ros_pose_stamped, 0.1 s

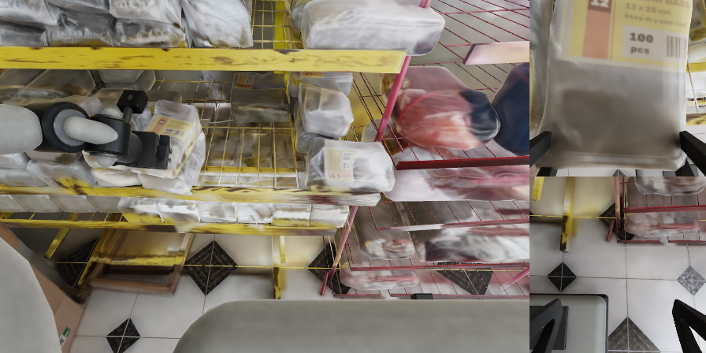R 236 -281 -216, 62 0 -79, 1 -100 0, 89. L 489 310 120, 63 -6 -77, -10 -100 0, 80. Base. Camera 64 61 505, 69 0 -73, 0 -100 0
right_pose: {position: {x: 0.2364, y: -0.2814, z: -0.2159}, orientation: {x: 0.945, y: 0.003, z: 0.326, w: 0.001}}
right_gripper: {position: 0.0891}
left_pose: {position: {x: 0.4890, y: 0.3097, z: 0.1197}, orientation: {x: 0.940, y: -0.047, z: 0.337, w: 0.016}}
left_gripper: {position: 0.0801}
base: {forward: 0.0000, left: 0.0000, turn_left: 0.000}

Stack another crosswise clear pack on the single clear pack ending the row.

right_pose: {position: {x: 0.2363, y: -0.2812, z: -0.2161}, orientation: {x: 0.945, y: 0.004, z: 0.326, w: 0.001}}
left_pose: {position: {x: 0.4872, y: 0.3097, z: 0.1177}, orientation: {x: 0.941, y: -0.048, z: 0.334, w: 0.016}}
left_gripper: {position: 0.0818}
